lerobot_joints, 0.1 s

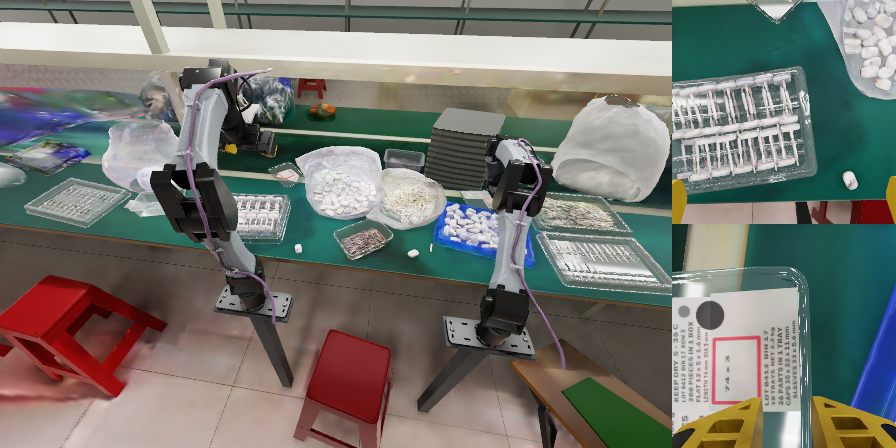R joints -8 148 139 -70 23 72, 525 -445 55, 12 -42 -90, -99 -15 -6, 19. L joints 13 77 99 -82 6 12, 280 356 313, 50 0 -86, -1 -100 -1, 93. Camera -344 25 692, 70 11 -70, 15 -99 0
{"right_j1.pos": -7.6, "right_j2.pos": 148.2, "right_j3.pos": 139.2, "right_j4.pos": -70.0, "right_j5.pos": 23.4, "right_j6.pos": 72.3, "right_grip.pos": 21, "left_j1.pos": 13.2, "left_j2.pos": 77.0, "left_j3.pos": 98.8, "left_j4.pos": -82.1, "left_j5.pos": 6.4, "left_j6.pos": 12.1, "left_grip.pos": 100}

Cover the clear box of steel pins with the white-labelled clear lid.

{"right_j1.pos": -7.9, "right_j2.pos": 149.2, "right_j3.pos": 136.8, "right_j4.pos": -68.9, "right_j5.pos": 21.8, "right_j6.pos": 71.3, "right_grip.pos": 22, "left_j1.pos": 13.2, "left_j2.pos": 77.0, "left_j3.pos": 98.8, "left_j4.pos": -82.1, "left_j5.pos": 6.4, "left_j6.pos": 12.1, "left_grip.pos": 100}
